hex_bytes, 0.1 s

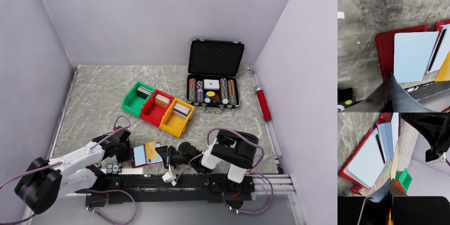R -29 910 325, -90 42 11, -42 -90 -6, 1. L -156 942 298, 29 93 22, 92 -34 20, 0. Camera 960, 2 86 51, 100 -2 0

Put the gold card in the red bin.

7838A17DE87378E88EFFF800800800800800800FFF
